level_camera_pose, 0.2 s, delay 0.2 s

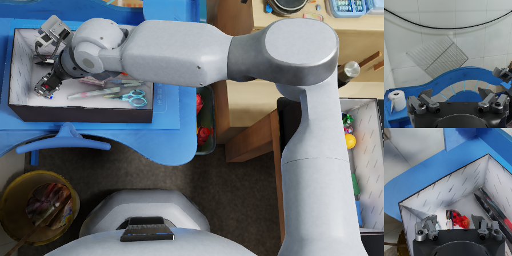R -260 812 288, -57 82 6, 42 23 88, 68. L -334 579 249, 23 26 94, 97 0 -24, 90. Camera 906, 13 97 21, 99 -13 0
R435703322443582506542523588068 L416645312523526594597500476090

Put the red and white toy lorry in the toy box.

R435706322443582506542523588068
